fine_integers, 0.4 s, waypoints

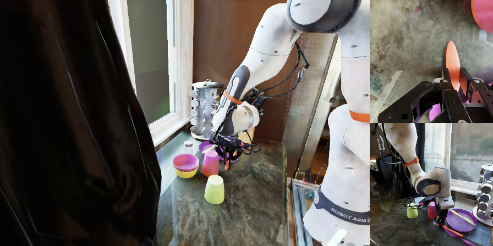R 365 -203 14, -5 -3 -100, 100 -9 -5, 19. Camera 234 544 534, 40 -83 -39, -90 -44 0
36518,-20303,1438,-23029,-21123,867,1920

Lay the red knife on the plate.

39540,-21394,8017,-23092,-20956,549,50
